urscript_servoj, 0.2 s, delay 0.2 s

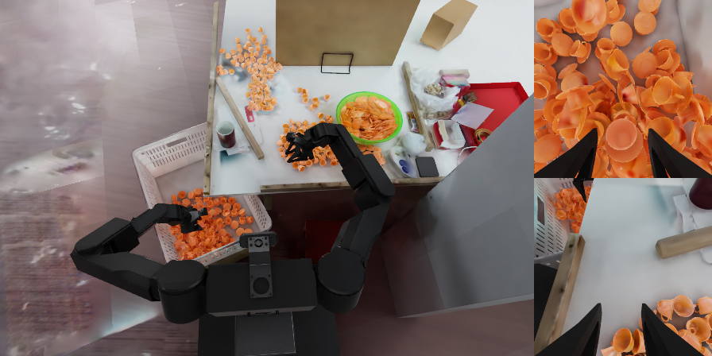R joints -70 32 62 -57 -88 75 67, 513 -125 367, -9 70 -70, 99 11 -2, 36. L joints 50 -61 -84 92 43 -40 -28, 340 270 131, 7 -42 -90, -99 -16 0, 45. Camera -123 -20 1371, 48 -1 -88, -5 -100 -2
servoj([-1.2175, 0.5519, 1.0808, -0.9945, -1.5353, 1.3065, 1.1645]) # right
rq_move(162) # right
servoj([0.8786, -1.0618, -1.4662, 1.6004, 0.7444, -0.6917, -0.4809]) # left
rq_move(139) # left

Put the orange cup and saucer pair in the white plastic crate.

rq_move(161) # right
servoj([0.9740, -1.1708, -1.4374, 1.7040, 0.8798, -0.7663, -0.5893]) # left
rq_move(135) # left
